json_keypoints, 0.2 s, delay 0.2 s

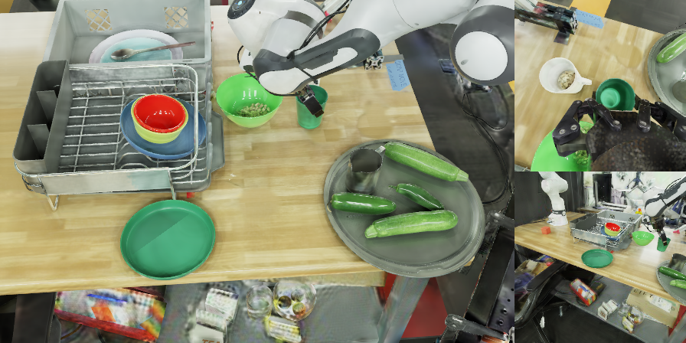R 657 -213 62, -32 -39 -86, -78 62 0, 76. Camera 285 673 941, 33 -56 -76, -86 -51 0
{"arm": {"points": [695.4, -165.4, 165.4, 695.0, -242.5, 61.7, 619.9, -182.8, 62.0]}}

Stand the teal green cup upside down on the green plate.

{"arm": {"points": [692.3, -163.2, 194.4, 676.1, -227.7, 90.6, 632.6, -192.9, 90.7]}}
